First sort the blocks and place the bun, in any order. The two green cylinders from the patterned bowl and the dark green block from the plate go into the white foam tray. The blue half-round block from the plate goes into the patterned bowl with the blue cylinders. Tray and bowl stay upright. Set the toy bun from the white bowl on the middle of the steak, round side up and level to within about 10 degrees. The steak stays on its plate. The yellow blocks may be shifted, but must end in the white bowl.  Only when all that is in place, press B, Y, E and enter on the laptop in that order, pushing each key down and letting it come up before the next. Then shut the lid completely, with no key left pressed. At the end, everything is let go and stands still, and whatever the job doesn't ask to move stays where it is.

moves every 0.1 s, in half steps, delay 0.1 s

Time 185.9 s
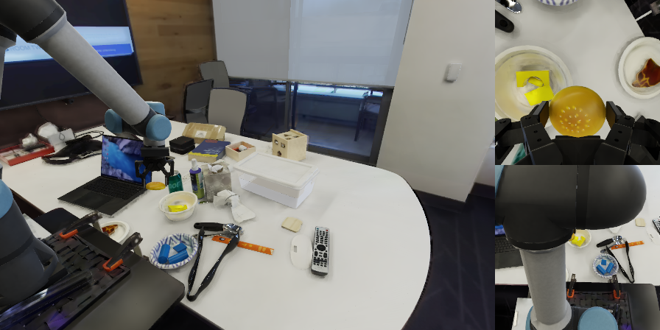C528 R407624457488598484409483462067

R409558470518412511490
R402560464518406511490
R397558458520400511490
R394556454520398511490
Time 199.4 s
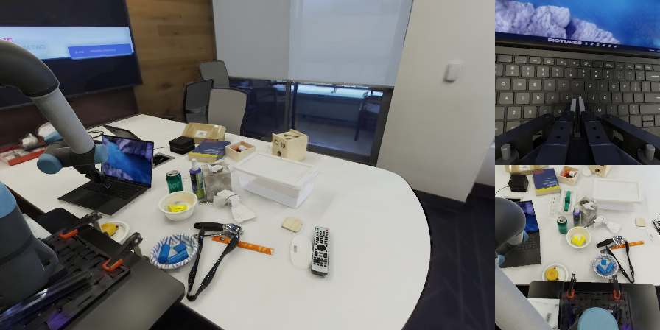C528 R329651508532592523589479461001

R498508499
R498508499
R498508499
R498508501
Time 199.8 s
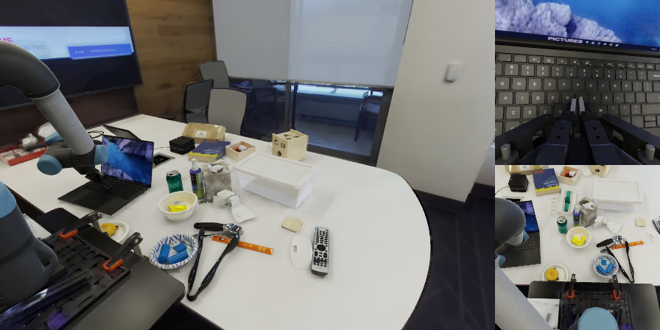C528 R329652507532592523589479461001

R498508501
R498506501
R498504501
hold
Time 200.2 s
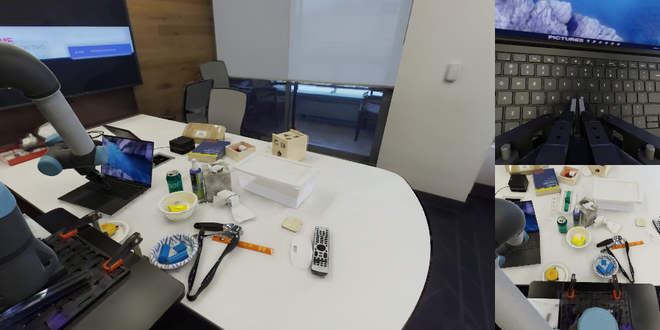C528 R329652508532592523589479461001

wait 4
R500492500
R502484501
R506482508
R511480513
R513480520
R517482523
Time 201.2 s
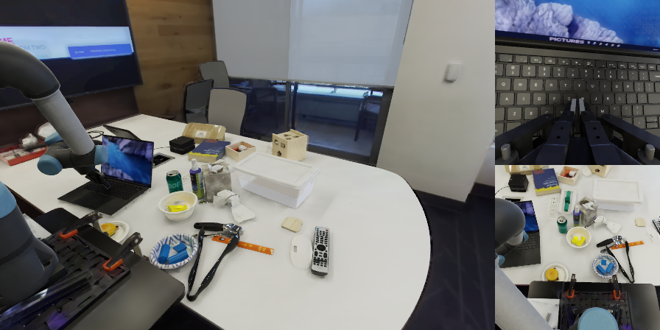C528 R329652508532592523589479461001

R516484525
R516488525
R517490523
R515494521
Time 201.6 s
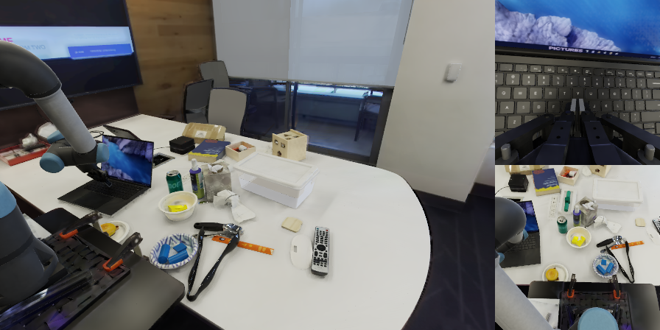C528 R330650511532592523589479461001

R516498519
R514502516
R515504514
R513504512
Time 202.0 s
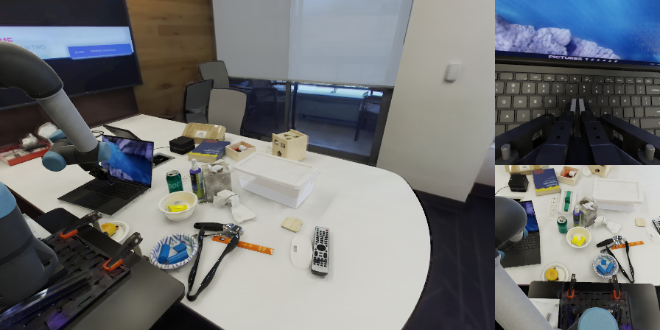C528 R331650513532592523589479461001

R514504510
R512504509
R513504507
R511504507
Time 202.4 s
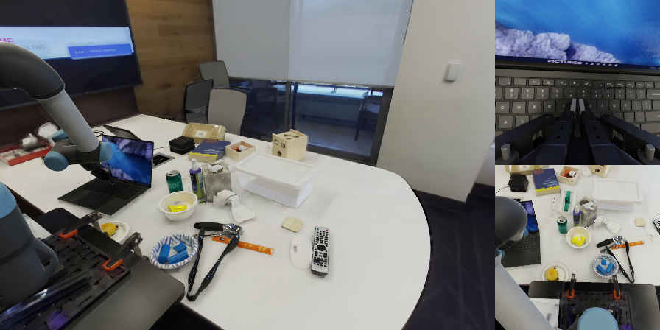C528 R332650514532592524589479461001

R509504504
R509506504
R508506502
R508508502
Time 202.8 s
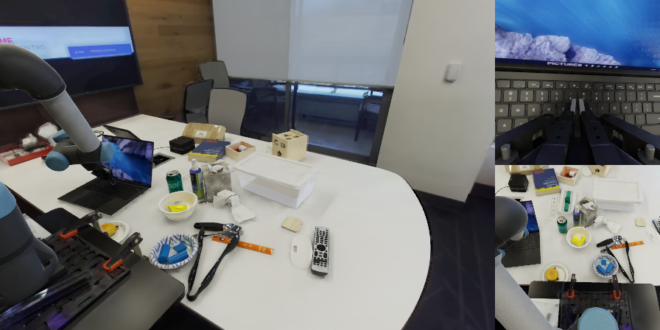C528 R332651515532592524589479461001

R506508502
R506508502
R506508502
R506508502
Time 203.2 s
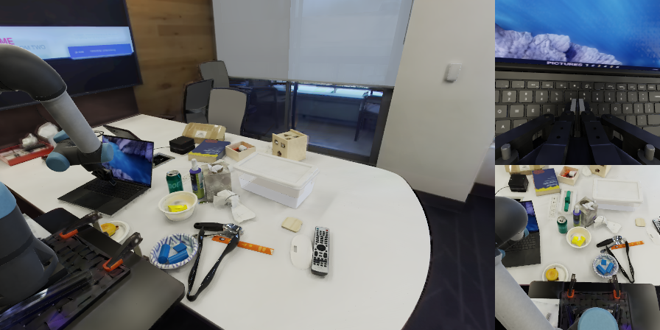C528 R332652515532592523589479461001

R506508502
R506506500
R506504500
R506502500
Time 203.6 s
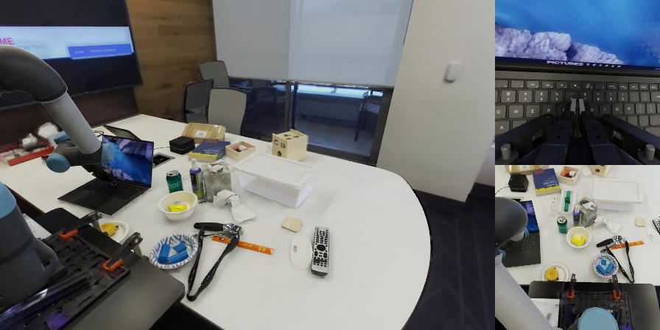C528 R332653515532592523589479461001

R506500500
R506500500
R506500500
R506500500
R506500500
R504500499
R504500499
R504492499
R504484499
R495480505
R483476510
R476476512
R469480517
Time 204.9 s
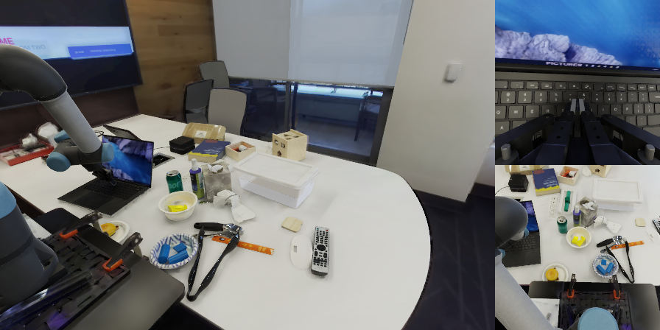C528 R332652515532592523589479461001

R464482518
R462486517
R462490517
R463494515
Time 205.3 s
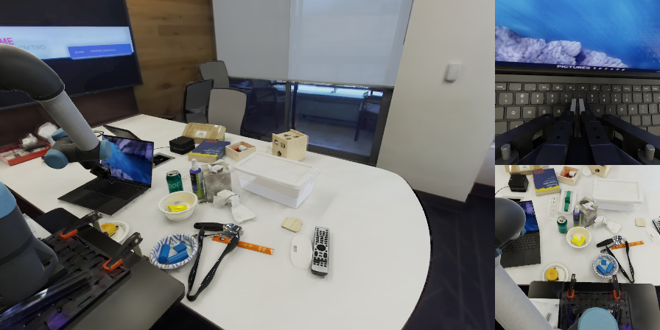C528 R329650517532592523589479460001

R466496512
R468498510
R475498508
R478500507
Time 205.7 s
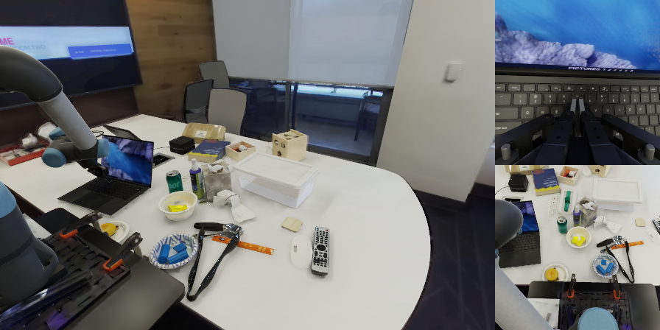C528 R326649519532592523589479460001

R480502505
R480504505
R480504505
R482504506
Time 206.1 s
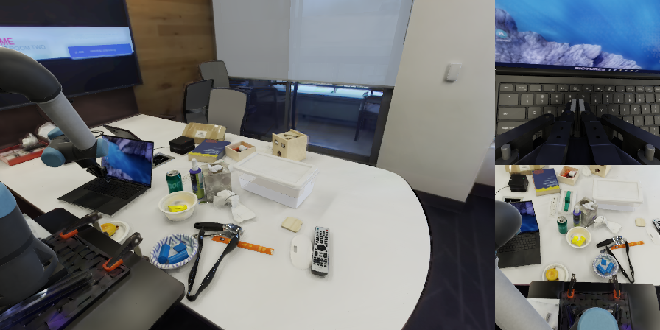C528 R324650520532592523589479460001

R482504504
R484504504
R484504504
R485504502
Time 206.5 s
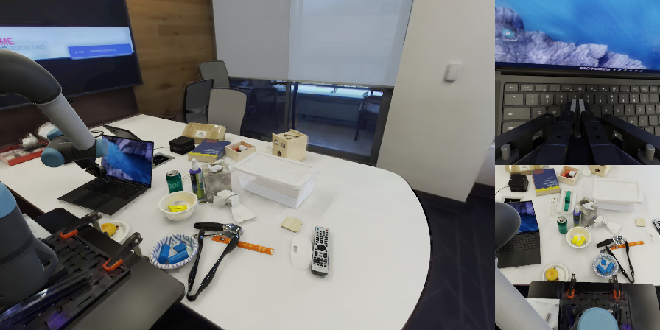C528 R322650520532592523589479460001

R485502502
R487502503
R489504501
R492504500
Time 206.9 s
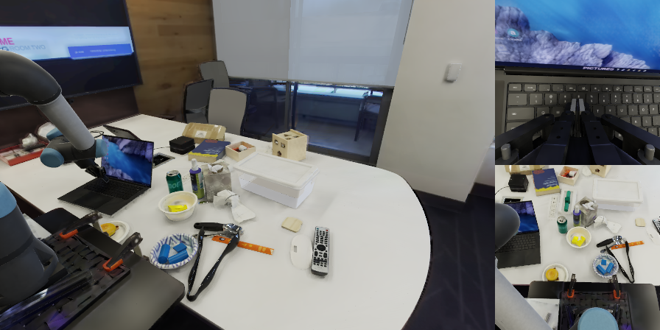C528 R321651521532592523589479460001

R492506500
R494506498
R494506500
R494508500
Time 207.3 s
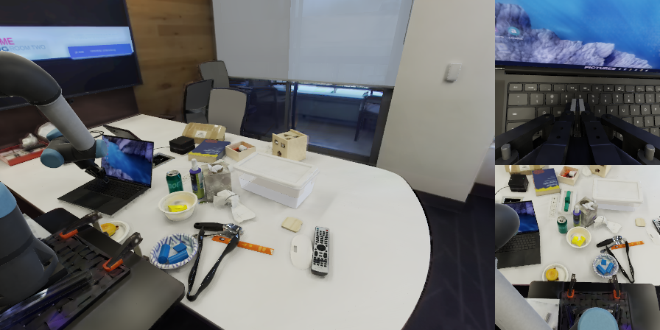C528 R321651521532592523589479460001

R494508500
R494506500
R494504500
R494502500
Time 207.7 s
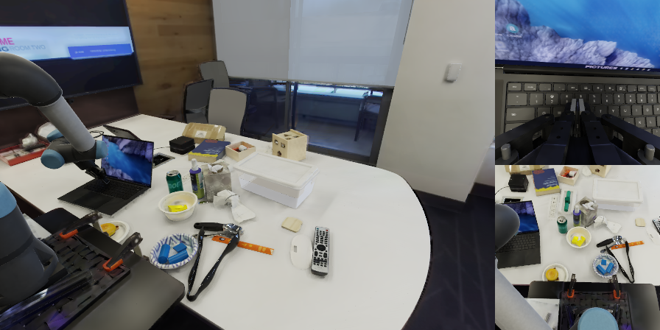C528 R321653521532592523589479460001

R494500500
R494500500
R494500498
R496500499
hold
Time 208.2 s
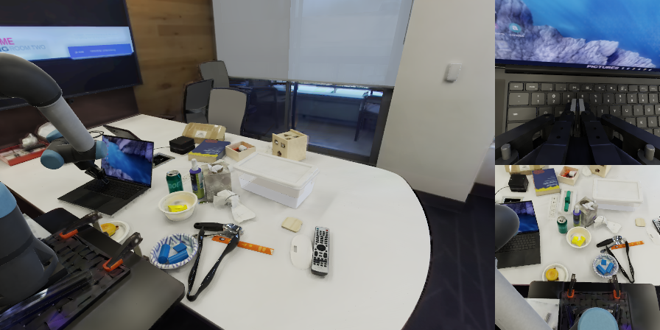C528 R320653521532592523589479460001

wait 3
R502492501
R502484499
R512480493
R521476489
R531476483
R540476482
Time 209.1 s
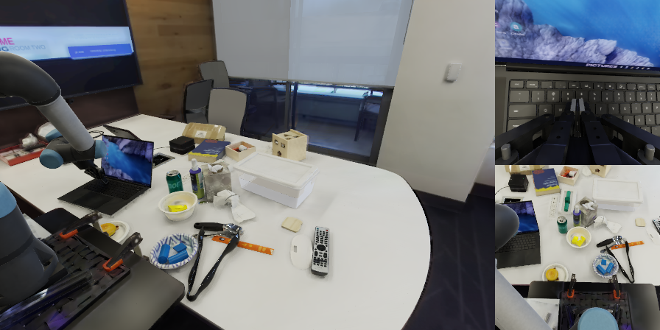C528 R321651520532592523589479461001

R544478481
R546478481
R549480480
R549480480
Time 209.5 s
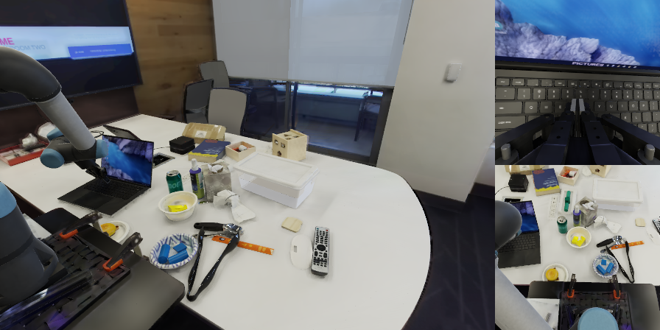C528 R325650518532592523589479461001

R544482483
R544482483
R544484483
R546484481
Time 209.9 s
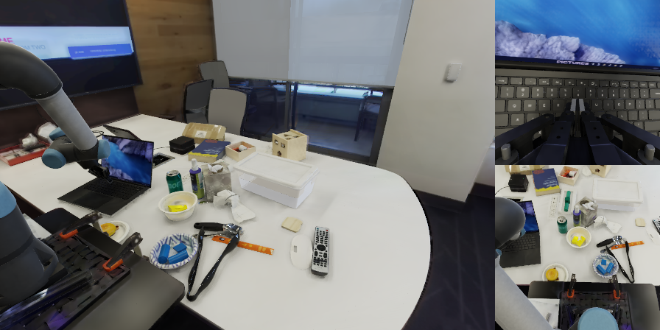C528 R329649515532592523590479461001

R549486480
R549486478
R551486478
R551486478
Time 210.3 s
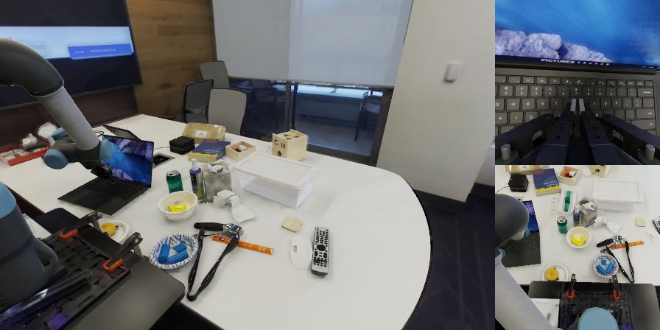C528 R334648512532592523590479461001

R546486481
R546488481
R546492481
R547494479
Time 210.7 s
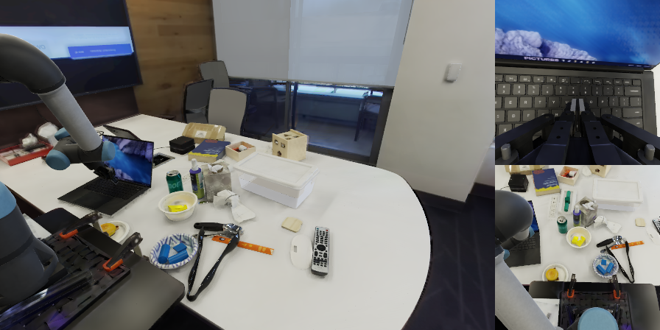C528 R339647510532592523590479461001

R549496480
R549496478
R549498478
R549498478
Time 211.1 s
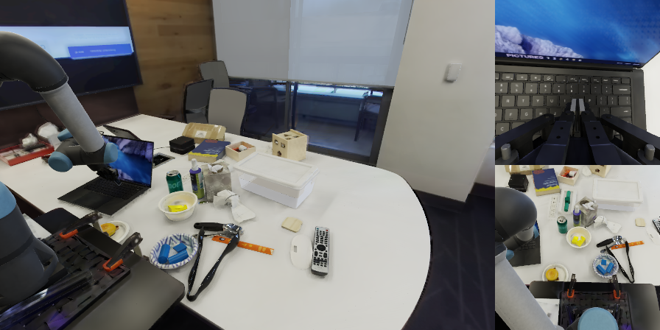C528 R344648507532592523590479461001

R546498481
R546498481
R544500481
R544500483
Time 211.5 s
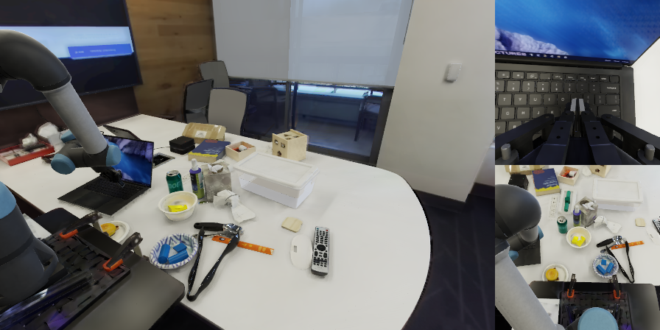C528 R349648504532592523590479461001

R542500482
R540500484
R537500485
R533500486
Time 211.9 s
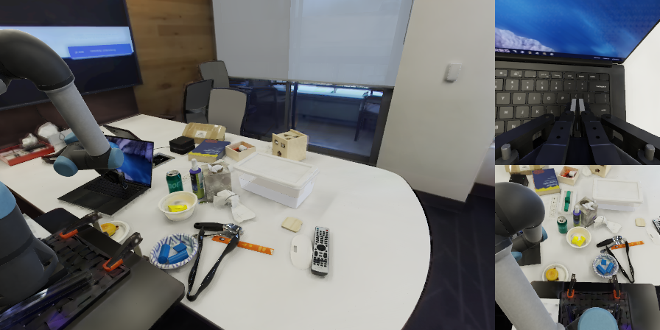C528 R353649502532592523590479461001

R530498489
R527498491
R525500492
R525500492
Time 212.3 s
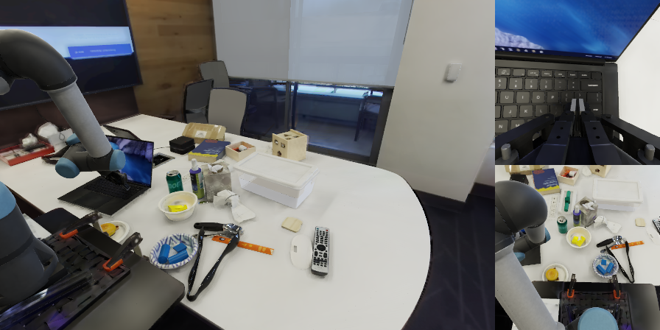C528 R356650500532592523590479461001

R523500492
R521502491
R519502492
R519502492
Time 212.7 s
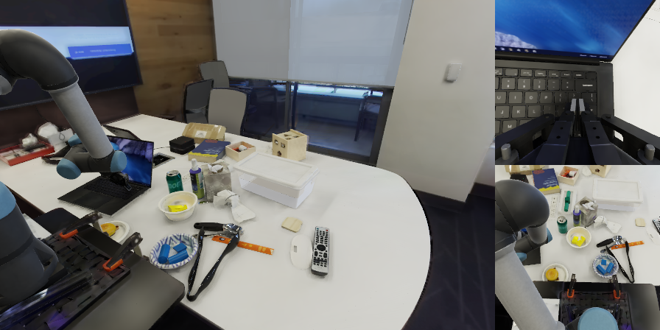C528 R358650499532592523590479461001

R516502494
R516504494
R516504494
R514504493
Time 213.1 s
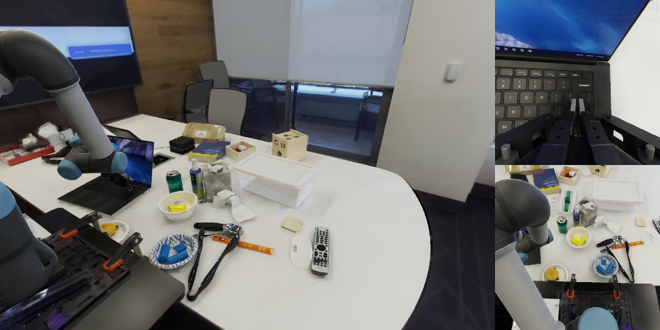C528 R359650499532592523590479461001

R512504495
R512506495
R509506496
R509508496
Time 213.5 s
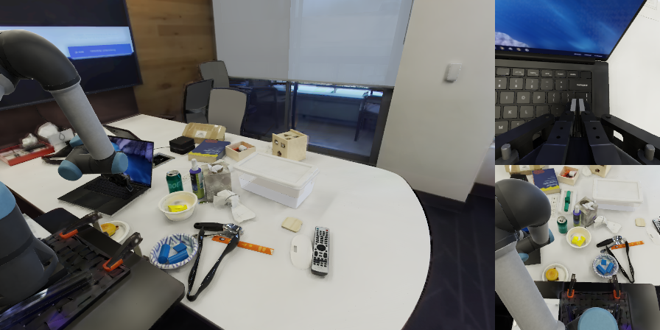C528 R360651499532592523590479461001

R507508498
R507508498
R507508498
R507508498
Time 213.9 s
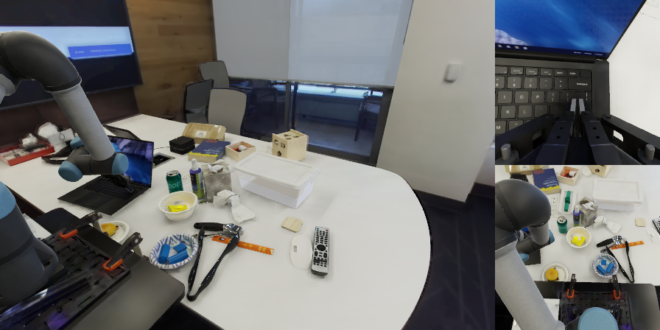C528 R360652498532592523590479461001

R506506500
R506504500
R506502500
R506500500
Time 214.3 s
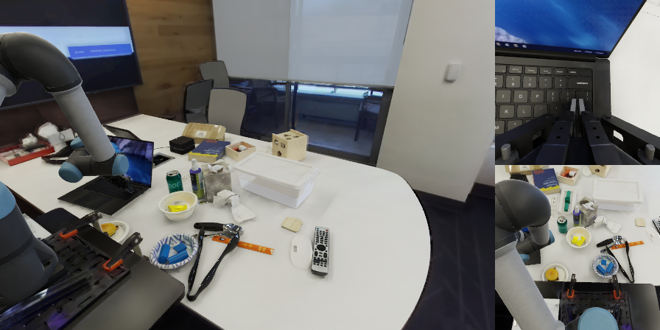C528 R360653498532592523590479461001

R506500500
R506500500
R506500500
R506500500
R506500500
R506500500
R506500500
R508488502
R508474502
R510454515497500505499
R516434527494500509499
R521410547490502514499
R525388562489502518499
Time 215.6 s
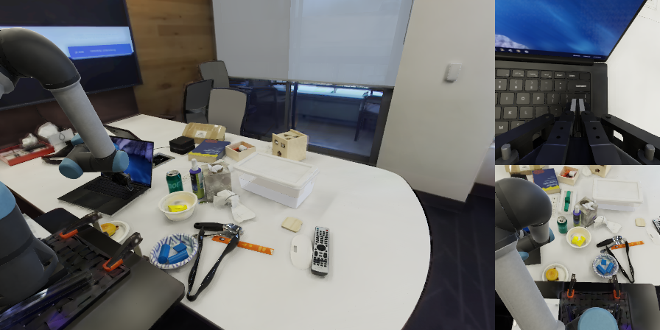C528 R360649499530593522590480461001

R527366577486504521499
R531350587483504525499
R525378569487502519499
R529372572486502521499
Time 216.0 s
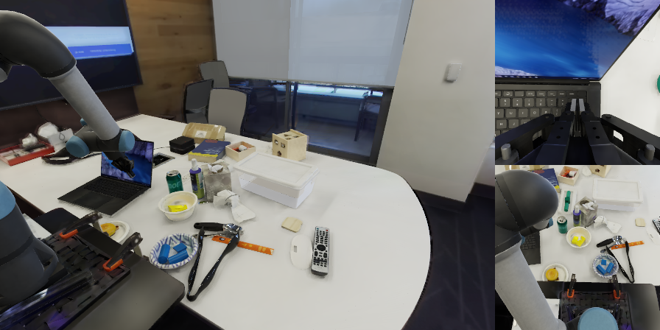C528 R363635508522596516591485461001

R530366574486504521499
R532354583484504523499
R526380567487504519499
R527372569487504519499
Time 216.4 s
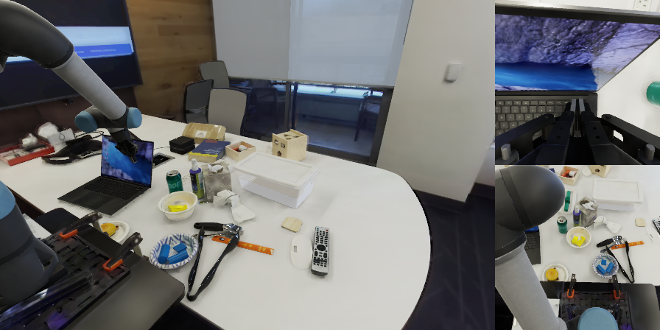C528 R365621517514599510592491461001

R530368576486504521499
R535358588484504523499
R531384572487502519499
R529416561490502514499
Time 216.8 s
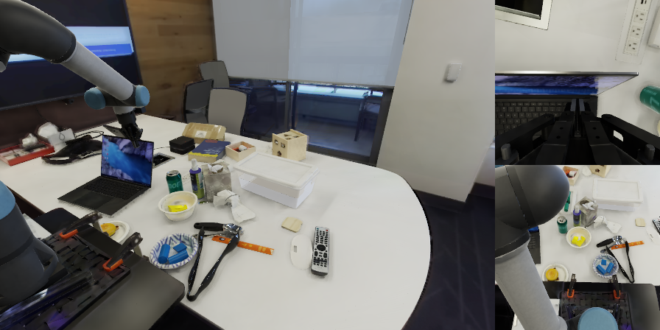C528 R368606526505600503592497461001

R527448548496502509499
R526470544
R526482544
R526488544
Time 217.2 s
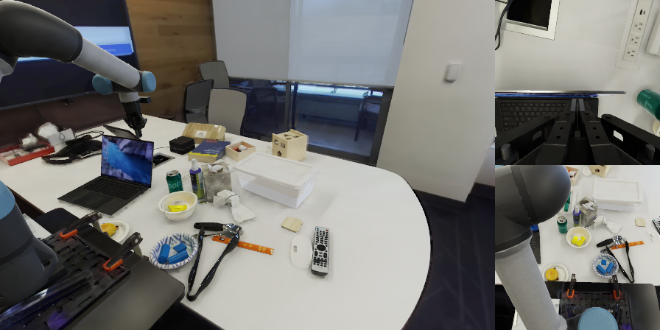C528 R370598533500600501592500460001

R528492544
R528494544
R525494538
R521508528
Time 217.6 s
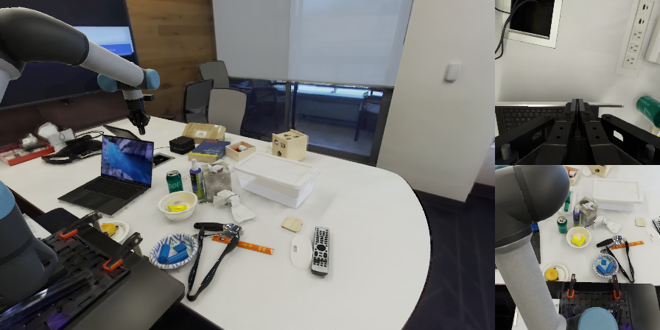C528 R372597539500600501592500460001

R518520519
R513534512
R513542507
R511546505
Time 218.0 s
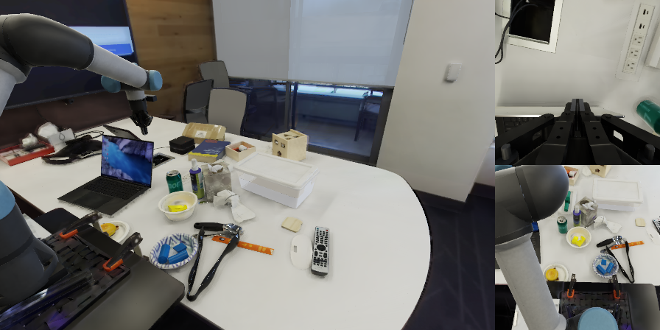C528 R373599541500600501592500460001

R511546505
R512546503
R505536489
R500526477
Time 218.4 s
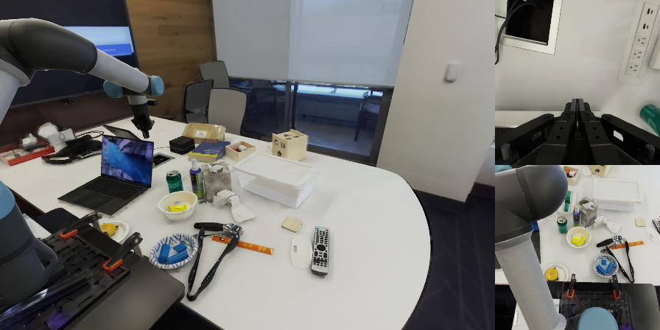C528 R374604542500600501592500460001

R495518465
R492510459
R490504460
R486498457
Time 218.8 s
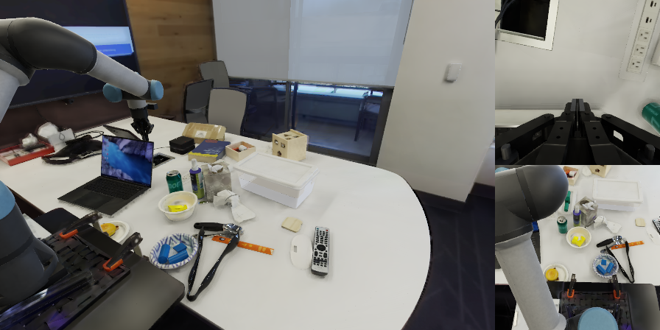C528 R373608539500600500592500460001

R485494457
R483492454
R482496450
R481498447
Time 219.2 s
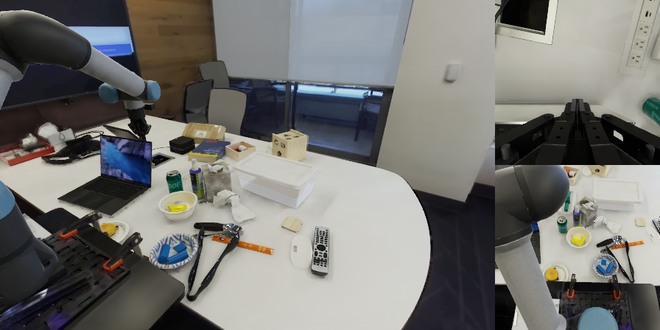C528 R371607535500600501592500460001

R485498457
R484496459
R484494459
R483492454
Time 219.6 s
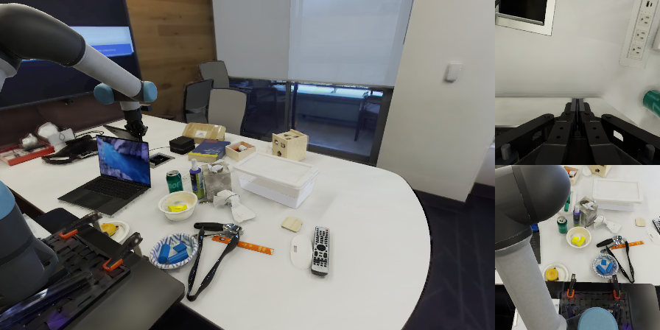C528 R369607530500600501591500460001

R482490452
R480490449
R480490449
R480490449
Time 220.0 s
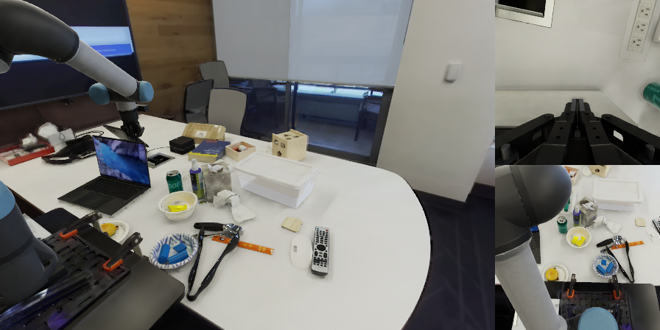C528 R367606525500600501592500460001

R483492456
R483494456
R483496456
R481498454
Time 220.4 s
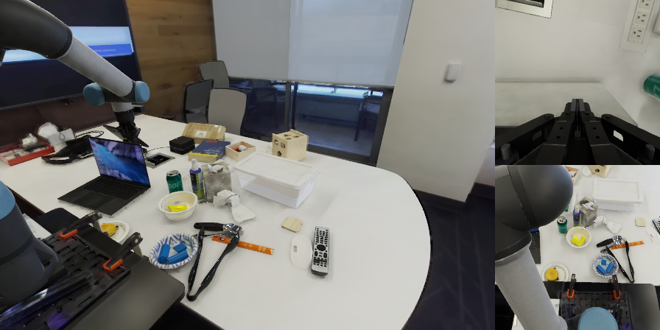C528 R365605520500600501592500460001

R482498452
R480500451
R480500449
R480500449
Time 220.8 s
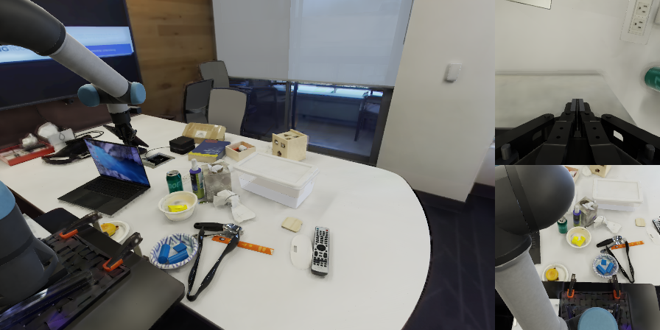C528 R363606515500600501591500460001

R483500456
R484502459
R484504459
R483506456
